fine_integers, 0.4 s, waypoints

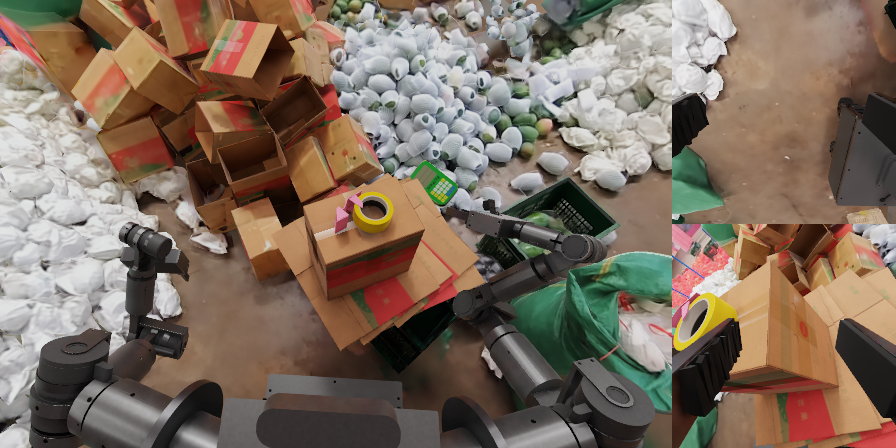R 533 -307 1126, 56 64 -52, 32 -75 -58, 58. L 413 544 836, 0 1 -100, 1 -100 -1, 96. Camera -32 -8 2031, 49 2 -87, 6 -100 1
53286,-30704,112637,-22608,-1175,-8868,5817,41335,54394,83620,-31325,-213,-2,9600

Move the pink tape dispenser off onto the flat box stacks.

52341,-30734,115057,-22380,-1884,-9312,5769,41335,54394,83620,-31325,-213,-2,9600
